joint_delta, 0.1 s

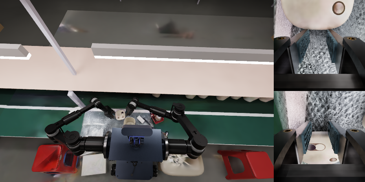R joints -23 109 -46 -100 -67 -38, 377 111 43, -6 29 -96, -98 -20 0, 28. L joints 21 26 -107 96 -63 -143, 345 249 45, 5 -24 -97, -98 -20 0, 29. Camera -90 9 1422, 48 0 -88, 3 -100 2

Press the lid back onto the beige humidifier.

R517488484522496501502 L512427478431556581501
